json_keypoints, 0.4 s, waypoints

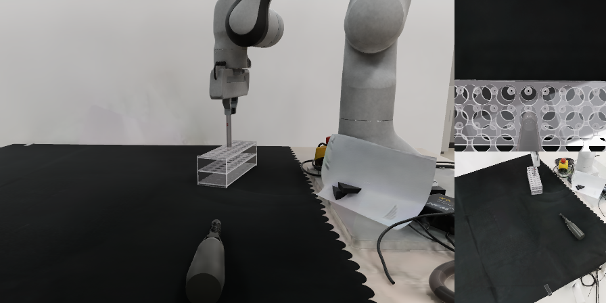R 305 -168 182, 0 -1 -100, -31 -95 1, 15. Camera 255 797 272, 6 -98 -21, -100 -6 0
{"arm": {"points": [305.5, -166.9, 302.4, 310.6, -151.3, 182.2, 299.7, -184.6, 182.6]}}

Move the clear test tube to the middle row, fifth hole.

{"arm": {"points": [310.4, -169.3, 279.0, 315.6, -155.8, 159.0, 306.6, -182.9, 159.0]}}
